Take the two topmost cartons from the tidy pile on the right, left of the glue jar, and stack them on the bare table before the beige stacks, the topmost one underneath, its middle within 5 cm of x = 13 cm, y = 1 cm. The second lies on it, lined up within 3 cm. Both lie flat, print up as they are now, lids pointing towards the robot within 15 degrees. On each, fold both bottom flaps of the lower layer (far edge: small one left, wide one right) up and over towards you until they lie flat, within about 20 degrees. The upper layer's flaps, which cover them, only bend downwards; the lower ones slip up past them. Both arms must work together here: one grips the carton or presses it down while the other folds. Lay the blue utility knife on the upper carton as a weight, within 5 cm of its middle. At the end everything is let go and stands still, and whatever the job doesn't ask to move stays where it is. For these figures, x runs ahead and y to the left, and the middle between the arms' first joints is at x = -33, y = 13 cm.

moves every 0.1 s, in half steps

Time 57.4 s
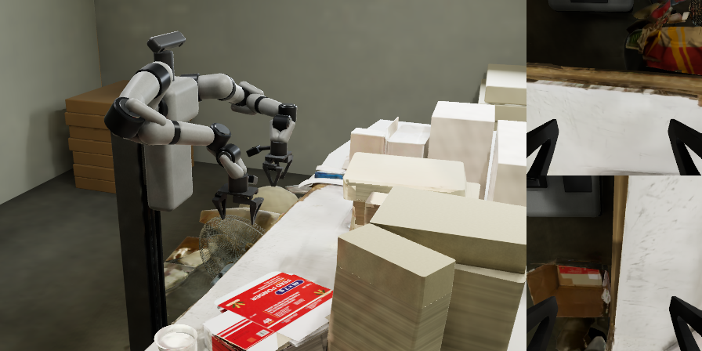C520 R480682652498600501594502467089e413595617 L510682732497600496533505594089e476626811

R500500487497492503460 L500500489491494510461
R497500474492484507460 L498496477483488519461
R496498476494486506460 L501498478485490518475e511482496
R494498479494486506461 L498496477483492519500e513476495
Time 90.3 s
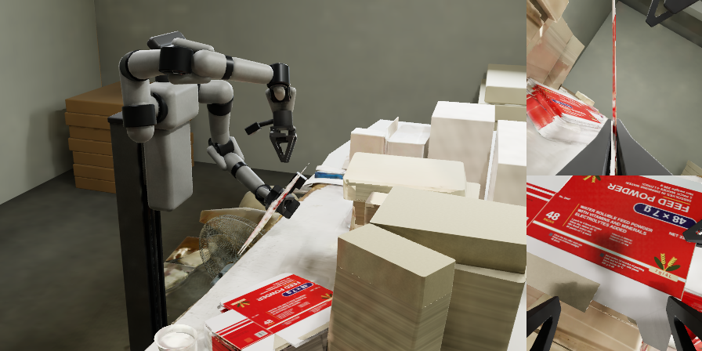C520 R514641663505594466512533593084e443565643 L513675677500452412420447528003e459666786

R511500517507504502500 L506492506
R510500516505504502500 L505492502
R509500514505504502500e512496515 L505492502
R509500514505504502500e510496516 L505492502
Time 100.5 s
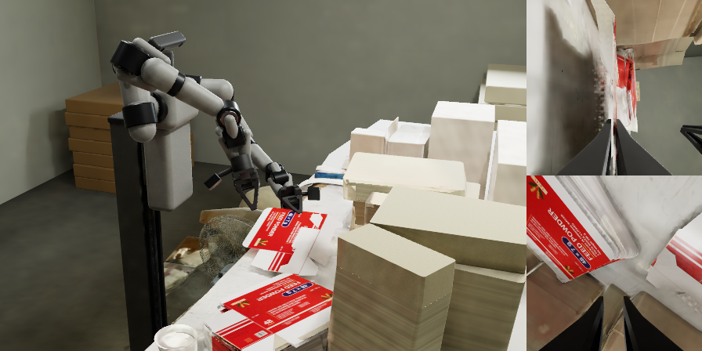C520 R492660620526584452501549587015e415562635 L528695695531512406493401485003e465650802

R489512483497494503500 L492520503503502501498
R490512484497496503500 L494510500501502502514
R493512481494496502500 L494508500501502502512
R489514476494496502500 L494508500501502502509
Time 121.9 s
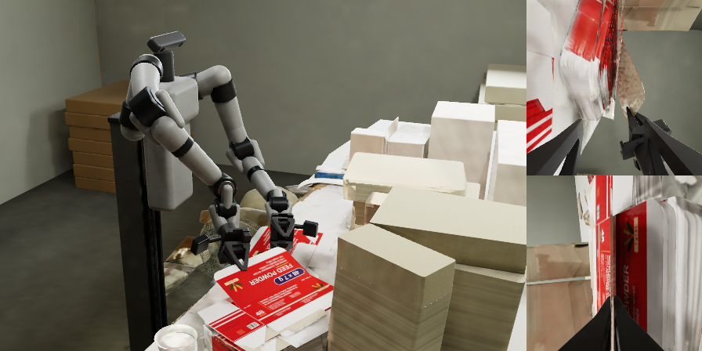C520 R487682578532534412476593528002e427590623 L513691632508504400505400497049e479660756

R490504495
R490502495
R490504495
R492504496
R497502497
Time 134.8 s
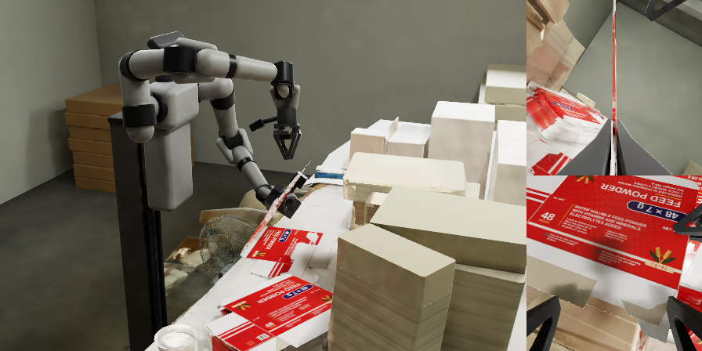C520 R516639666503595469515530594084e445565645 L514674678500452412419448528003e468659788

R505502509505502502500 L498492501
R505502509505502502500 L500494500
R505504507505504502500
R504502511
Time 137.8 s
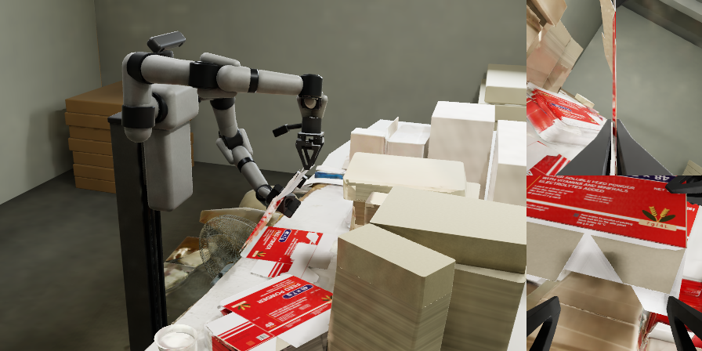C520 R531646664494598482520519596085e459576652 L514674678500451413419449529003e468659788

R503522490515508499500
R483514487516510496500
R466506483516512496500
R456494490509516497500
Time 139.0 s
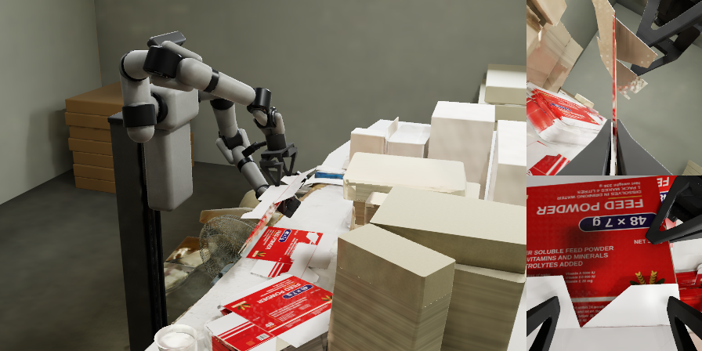C520 R513658668520598494542497591085e434565638 L514674678500451413419449529003e468659788

R502532495502500471500
R512530493501496472500
R507536495497492475500e491520482
R481496505503494497500
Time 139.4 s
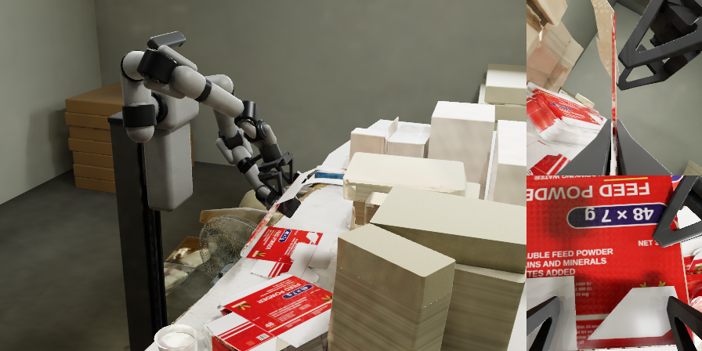C520 R513664667536593494537491592085e431567635 L514674678500451413419448529003e468659788

R455452512511498517500
R474450505507500512500
R506466498
R501496496
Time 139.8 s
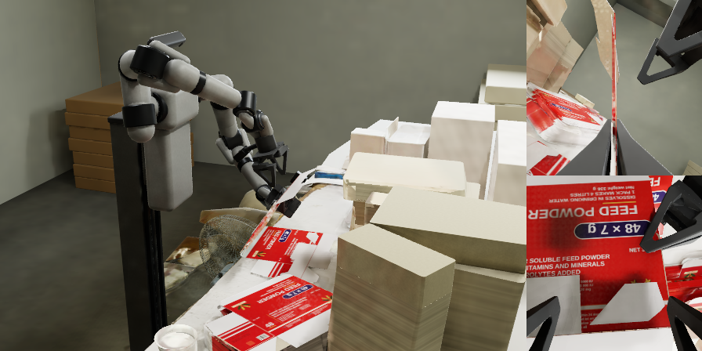C520 R509657669530595499536490593085e427565635 L514674678500451413419449529003e468659788

R500500494
R500500494
R498500494
R499500496
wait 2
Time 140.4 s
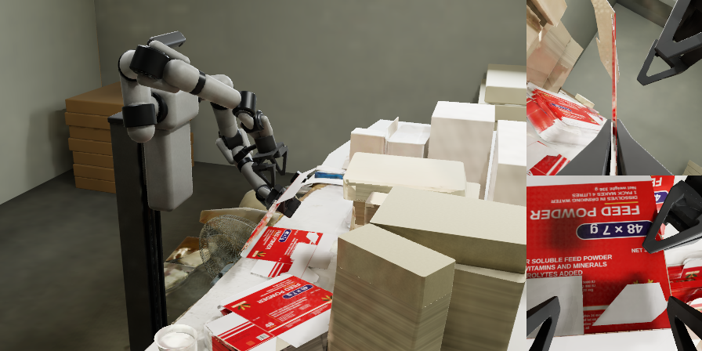C520 R509657668530595499537490592085e426564635 L514674678500451413419449529003e468659788

hold
R495496491 L506510506507498512498
R490492484 L513518512513498525498
R491492486 L513522512514498522498
R491488488 L509528514517498524498
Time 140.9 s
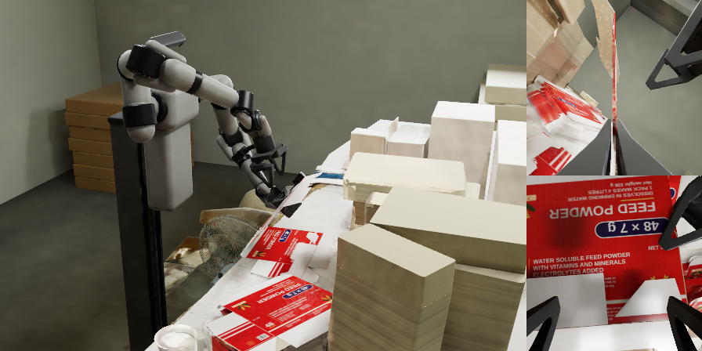C520 R508656665530595498538490592085e424564635 L516675680506455411425439525003e468657791

R490488489 L512526515519498529498
R492490490 L507522512514498522498
R490490491 L512524515516498522498
R488490490 L514524514518498527498
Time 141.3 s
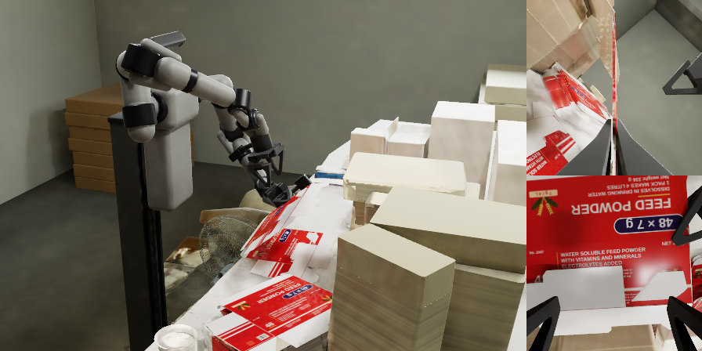C520 R506655662530595497538491592085e421563635 L519679682516466407438423517003e469653795

R493490492 L510520511514498521498
R493488492 L511522513514498521498
R490488489 L512526515517498530498
R492490490 L509522514516500522498
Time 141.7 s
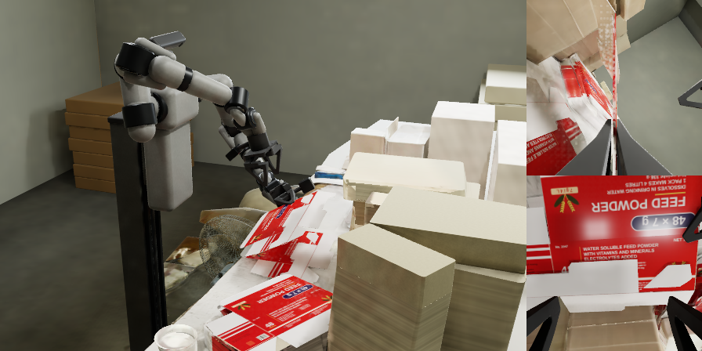C520 R504653659530595497538491592085e418563634 L521682685523477405451413509003e470649798

R493490492 L512520515516500520498
R490488489 L512524515518498527498
R490490491 L509520514516498522498
R492490490 L509520514514498521498
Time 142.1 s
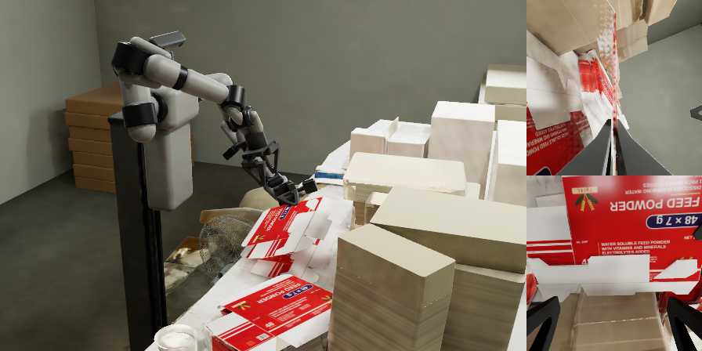C520 R502651657530595497538491592085e415562634 L524685687527489404465406501003e472645801

R490490489 L510526516517498528498
R492492490 L507522514514500522498
R493492488 L507520514514500521498
R491492486 L508526516518500525498
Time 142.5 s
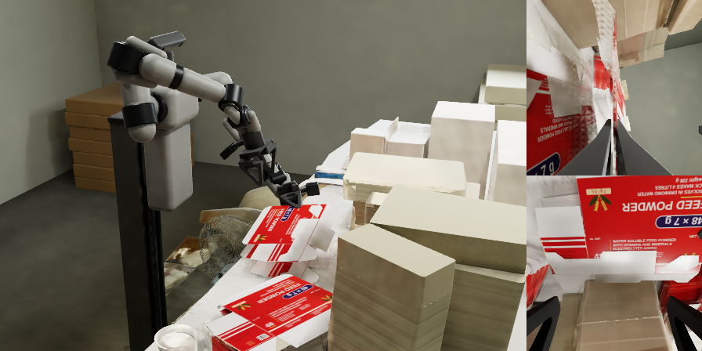C520 R500650655530596497538491592085e413562634 L526688689529499404479402494003e473643802

R493492488 L505520515515500518498
R494494483 L502522512511500513498
R491494482 L498532511510500516498
R493494486 L497528510509500512498
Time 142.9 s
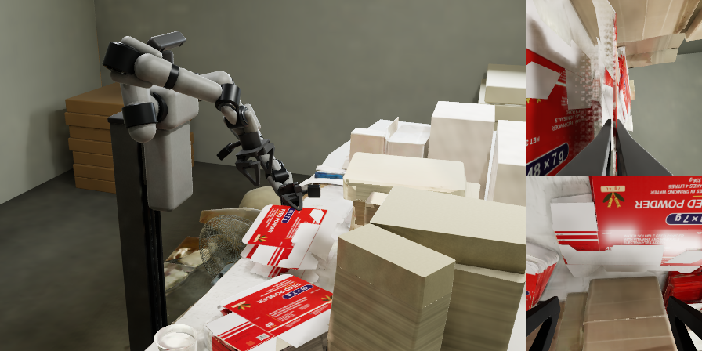C520 R498650651530596497538491592085e410562634 L527691691530509405491401488003e474641802

R495494487 L497530510506500506498
R493494488 L491534510506500504498
R495494485 L488534509506500504498
R493494481 L491522503503502503514
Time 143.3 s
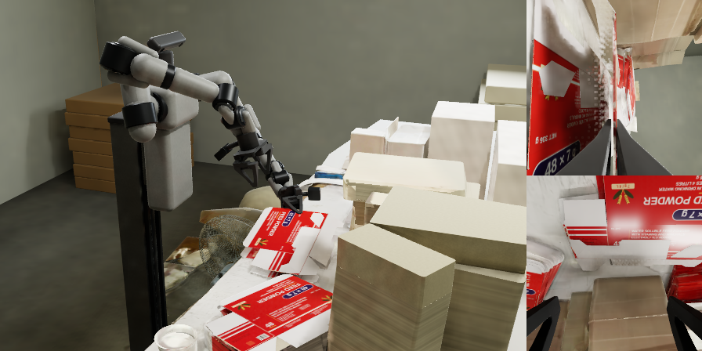C520 R497649648530596497538491592085e408562634 L528694692530512405493401486003e474641802

R491492480 L494514502503502501512
R489492474 L496518499511500507540
R489492476 L495522498519500512531
R489494476 L494526496523500515518
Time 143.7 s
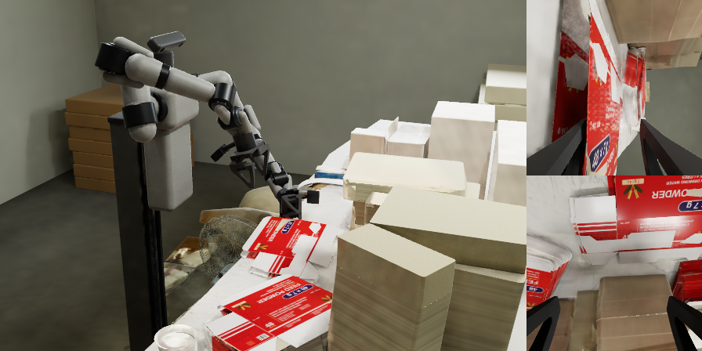C520 R494648643530595497537491592085e405562634 L527699693530521407499403477043e474642801

R487494477 L499514492519500512500e504504492
R489492474 L499514492519500512500e504508492
R489492476 L499516492520500514500
R489492476 L498520494522500513500
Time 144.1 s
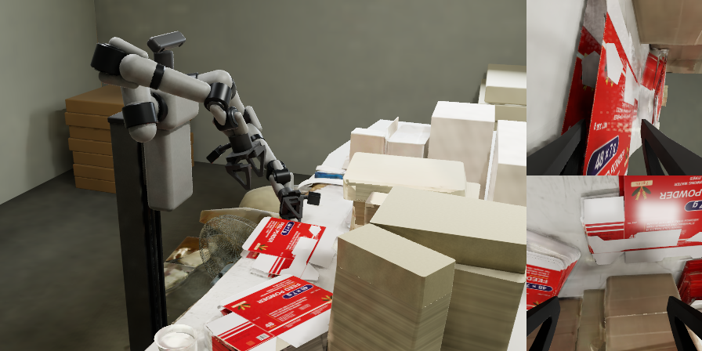C520 R492647638530595497537491592085e402563633 L527702691528536411508407465044e476642800

R489492476 L501516496521500511500
R489492474 L496516508517500511500
R487494477 L490516519514500510500
R491494482 L487514530510500505500
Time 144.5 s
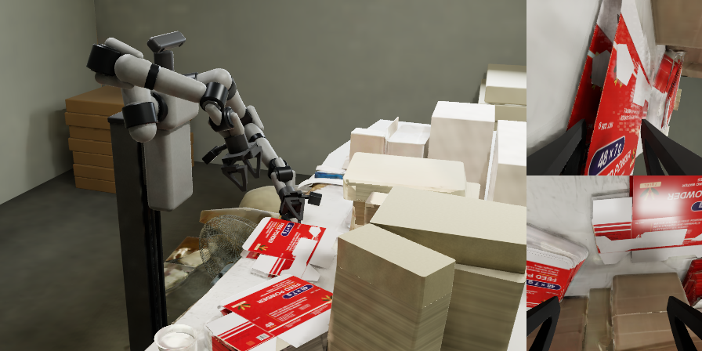C520 R490646634530595497537491592085e400563633 L527703691527544414513410458044e477642798

R493494486 L487510535507500502500
R494494489 L490510538
R494494489 L491508535
R494494489 L489500534
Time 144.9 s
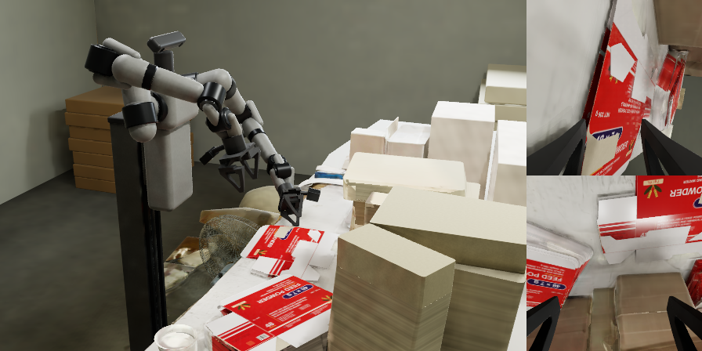C520 R488646631530595497537491592085e399563633 L526702697527546415512411456044e476637802

R497494491 L486496533
R497494491 L488494532
R497496491 L490498531
R497496492 L491500527
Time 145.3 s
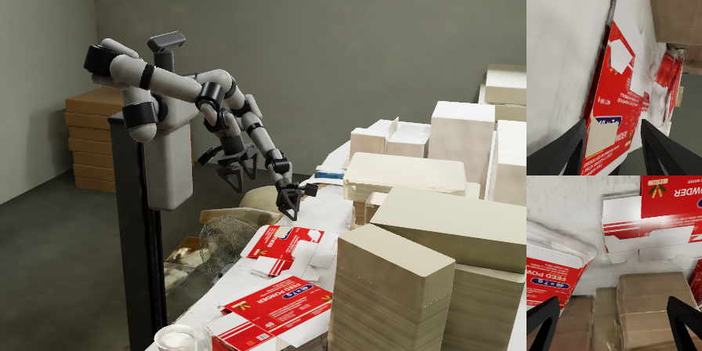C520 R487646628530595497538491592085e398563633 L524700702526546415512411456044e476632806

R498496494 L492496520
R499496496 L493494515
R499496498 L493492515
R499496498 L495492515
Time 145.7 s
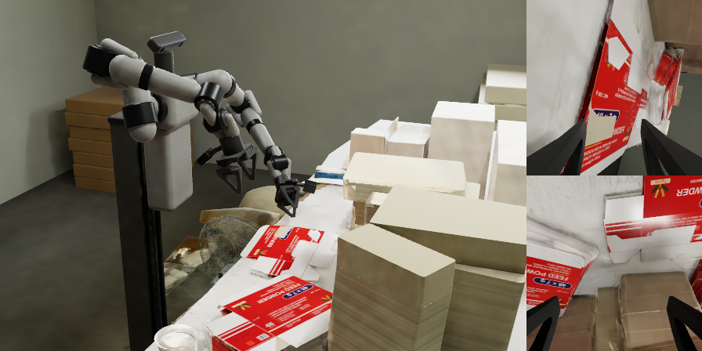C520 R487645627530595497538491592085e398563633 L523697704526546415513411456044e475629808

R499496498 L495494515
R499496498 L496494512
R499496498 L496496512
R500496500 L496496512
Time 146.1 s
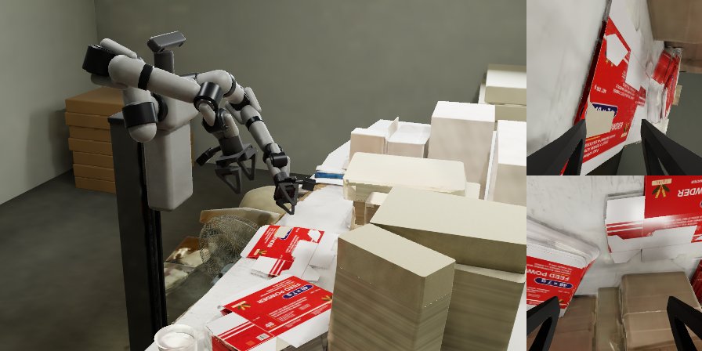C520 R486645627530595497538491592085e397563633 L522696705526547415514411455044e475627809

R500496500 L496496512
R500496500 L498496511
R499494498 L497496510
R501496497 L499494509
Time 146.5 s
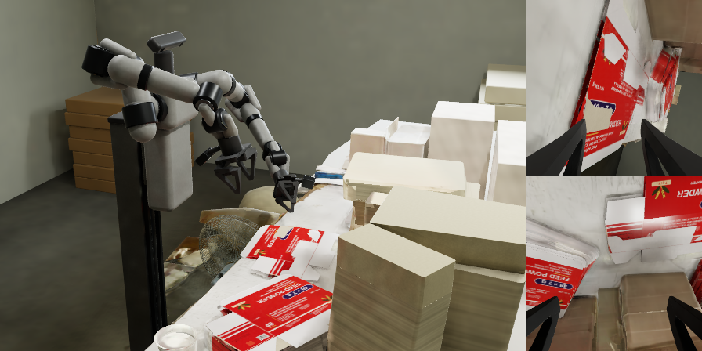C520 R486645626530595498537490592085e397563633 L522694706526547415514412455044e475625810

R499498498 L497494510
R499498498 L497494510
L498496511
R499498498 L500496511
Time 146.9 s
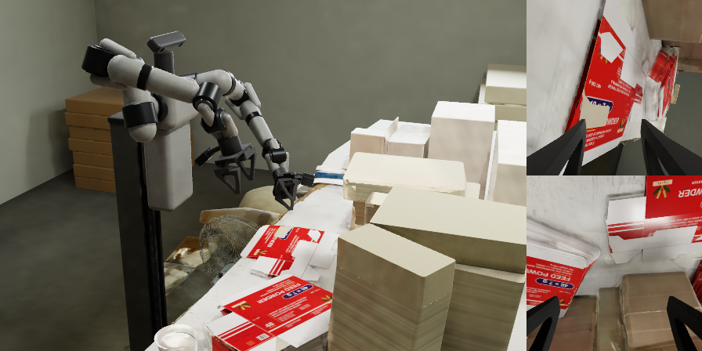C520 R486645626530595498537491592085e397563633 L521693707526547415514412455044e474623811

L500494511
R499498498 L498496507
L498500507
L498504505
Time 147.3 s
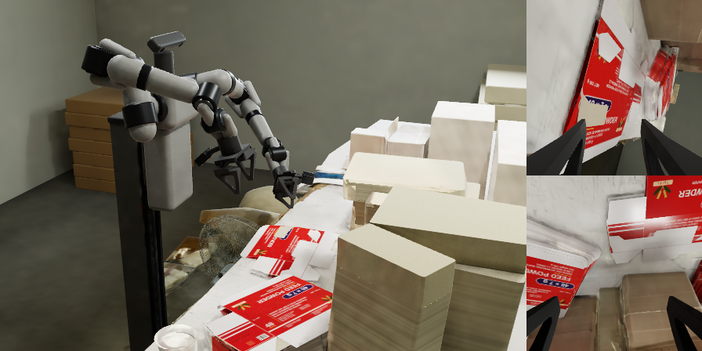C520 R486645626530595498537490592085e397564633 L522691707526547415514412455044e474621811

L498504505
L498504505
L498504505
L499502504
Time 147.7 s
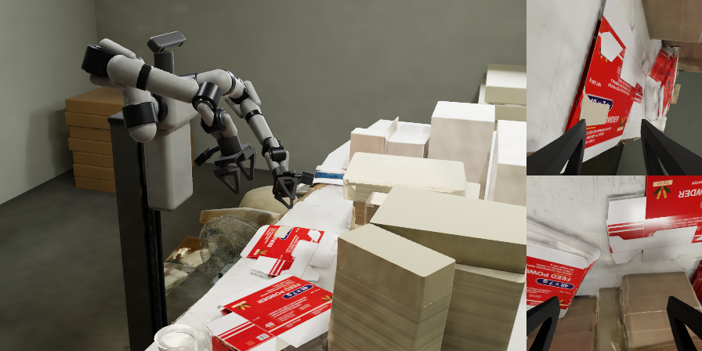C520 R486645626530595498537490592085e397564633 L521692708526547416514412455044e474621811

hold
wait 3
L502500506502502499500e502494499
L503502520510506492500e504474501
L509502543520512484500e507448502
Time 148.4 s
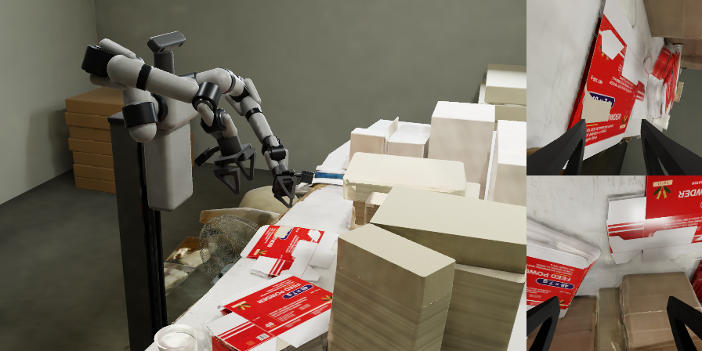C520 R486645626530595498537490592085e397564633 L521691709525548416512412453044e475619811

L520502572530516478500e503426503
L530496600537518474500e495408504
L531490621543518472500e482396504
L532482642545514471500e469394503
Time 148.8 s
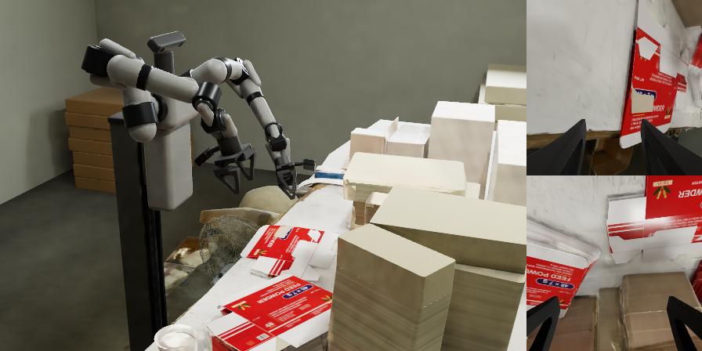C520 R486645626530595498537490592085e397564633 L523692730525566429490429431044e473600812

L532470652545512471500e455398504
L528464654542508474500e444410505
L518462644539506477500e440426505
L510466626532502484500e442442504
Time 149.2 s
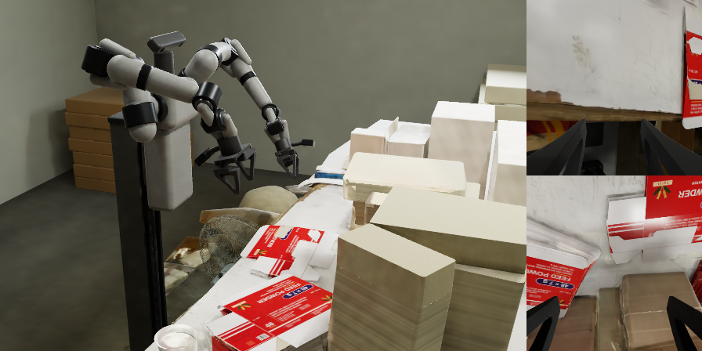C520 R486645626530595498537490592085e397564633 L526686758533579448476453415044e463583813

L504472599524500489500e452460503
L504482563514500493500e470478500
L501494527506502498500e487492500
L501500508
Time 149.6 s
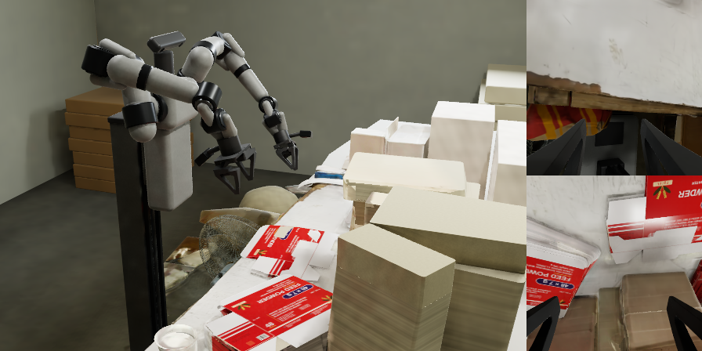C520 R486645626530595498537490592085e397564633 L526683768536581454474461412044e457579813

L501502504
L502502506
L502502506
L502502506
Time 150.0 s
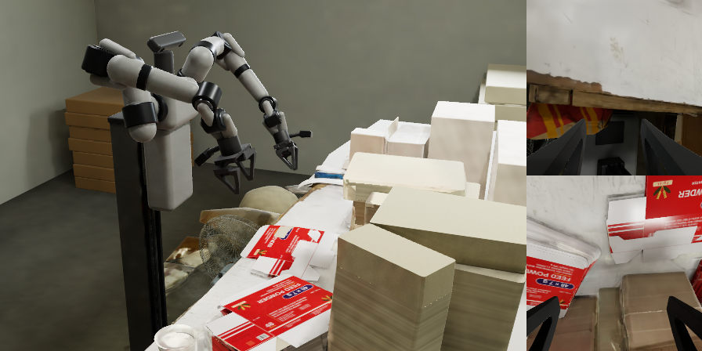C520 R486645626530595498537490592085e397564633 L526683769536581454474461411044e457579813

L501502504
hold
hold
L509502512504502499500e502502499
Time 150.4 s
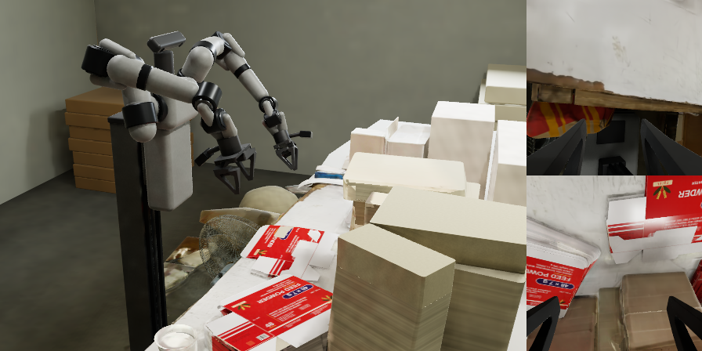C520 R486645626530595498537490592085e397564633 L526684770535582455474462411044e458579813

L533510545512504493500e512506498
L566514587522508490500e526512497
L588516619531510491500e537520495
L592514637533508492500e542524493
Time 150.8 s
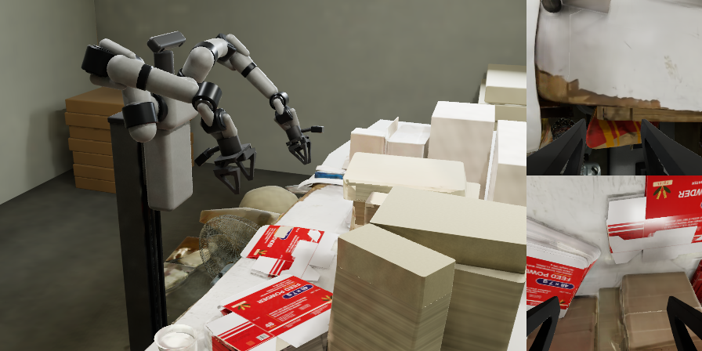C520 R486645626530595498537490592085e397564633 L542684790540586467467481408044e462581812

L576518638533504497500e542526491
L562510629530502500500e537526491
L551500601523500500500e531522493
L527504558513498502500e519516495
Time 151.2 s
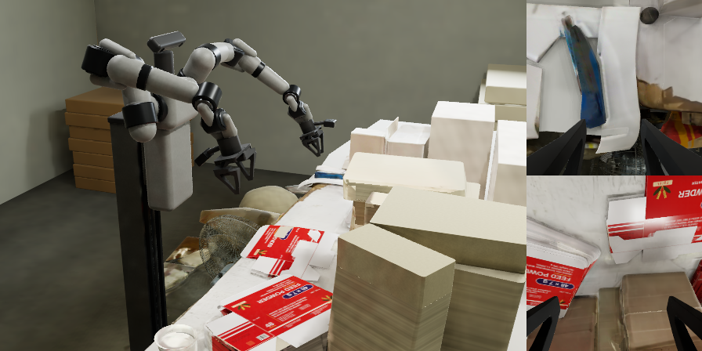C520 R486645626530595498537490592085e397564633 L554684813542590484466499406044e468584811

L504512518e510510498
L497510497
L500506494
L501504496
L499504496
L499504496
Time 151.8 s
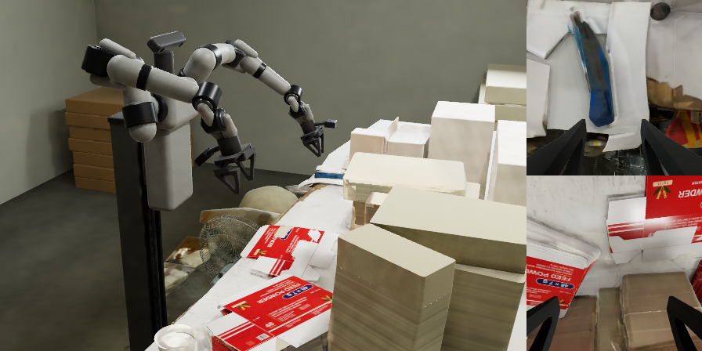C520 R486645626530595498537490592085e397564633 L554685816541590486467501406044e469586811

L499504496
L499502496
hold
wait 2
L507510502500498500524
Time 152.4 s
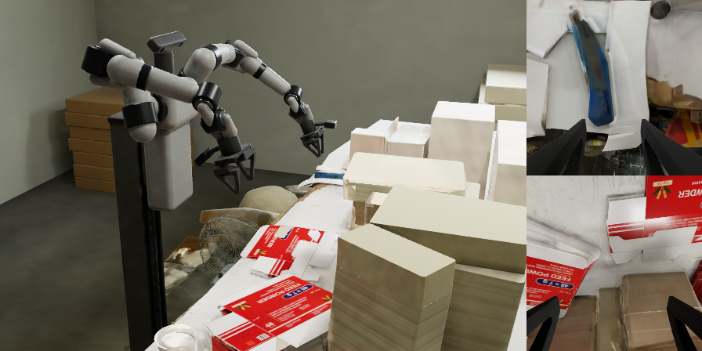C520 R486645626530595498537490592085e397564633 L554686816540590486467500406049e470586811

L512520504500496500524
L516528503500494500513
L515528505500492500500
L517526505502492499500
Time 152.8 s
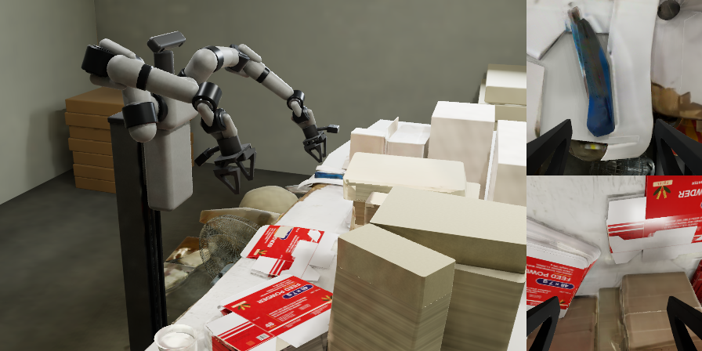C520 R486645626530595498537490592085e397564633 L557691816540591487469500405067e473590810

L517526507502492499500
L517528505499492498500
L515524505499492498500
L515522505502492499500
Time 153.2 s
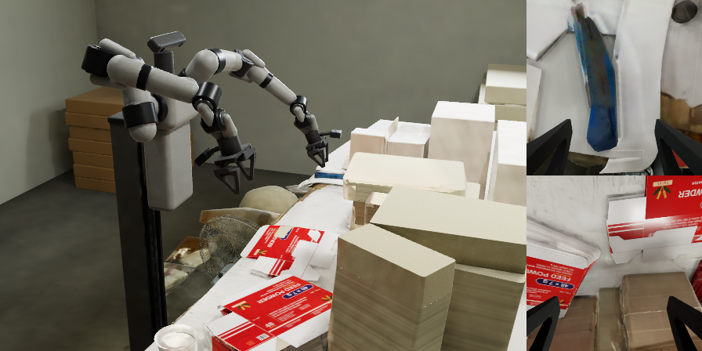C520 R486645626530595498537490592085e397564633 L559696817540591488474499404067e477594808

L517522507502492499500
L518524504501494497500
L513530506502494499500
L515528505502492499500
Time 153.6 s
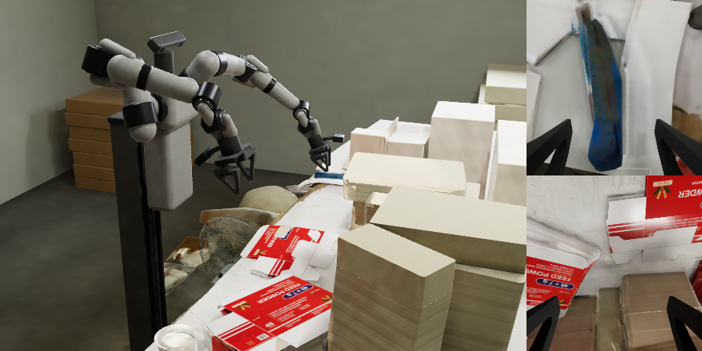C520 R486645626530595498537490592085e397564633 L563701817541591490478500403067e480599806

L517522505502494499500
L513524502
L511526502
L511530500500498500500
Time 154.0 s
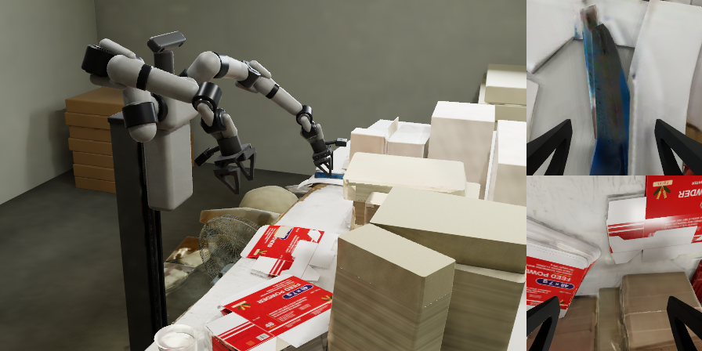C520 R486645626530595498537490592085e397564633 L565705818541591492480500402067e483604804

L508520497
L509518497
L513520500
L513524500
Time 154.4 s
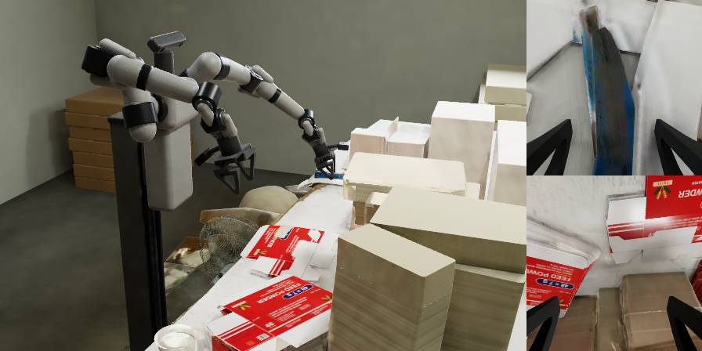C520 R486645626530595498537490592085e397564633 L567708818542591492481500402067e485607802

L504520494500500500460
L501510496500500500460
L496508501502500499460
L496506501502500499463
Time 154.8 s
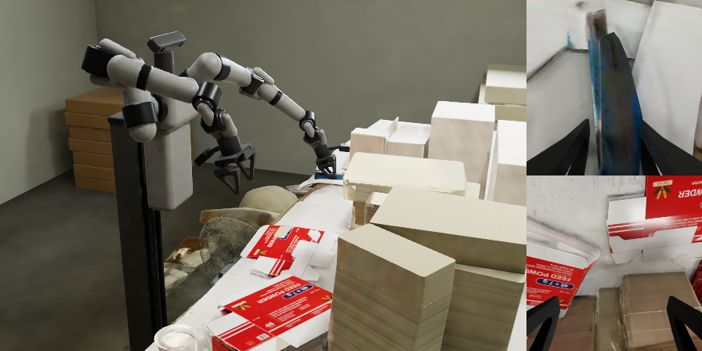C520 R486645626530595498537490592085e397564633 L569710817542590491481499402038e486609801

L495506504502500499463
L496506506503500501463
L489496506
L484484504
